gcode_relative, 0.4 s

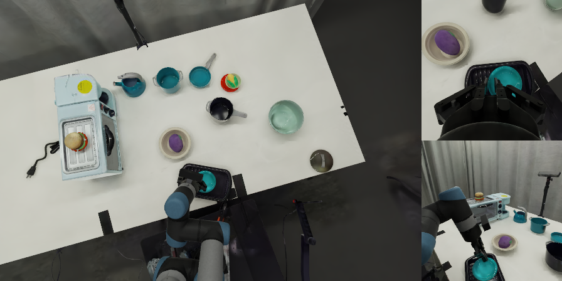R 382 -72 96, 23 -26 -94, -59 -81 8, 16. Camera 368 -140 1138, 15 -5 -99, -34 -94 0

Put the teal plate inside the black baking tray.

G91 G1 X0.4 Y-1.1 Z-1.7 A0.0 B0.0 C0.0 S0.0
